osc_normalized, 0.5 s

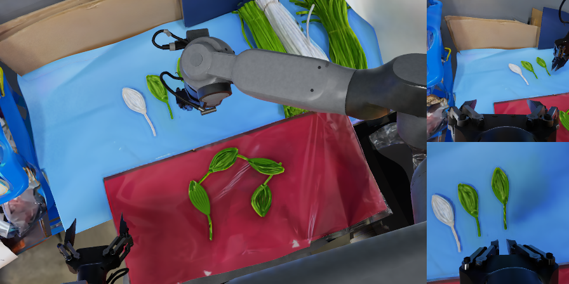R 483 -45 54, 8 10 -99, -9 -99 -11, 14. L 286 194 162, 79 -15 -59, -15 -99 4, 88. Camera 123 14 1188, 23 -7 -97, -28 -96 0

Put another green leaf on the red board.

[0.251, -0.038, -0.146, 0.011, -0.008, -0.010, 0.67, 0.000, 0.000, 0.000, 0.000, 0.000, 0.000, -1.00]
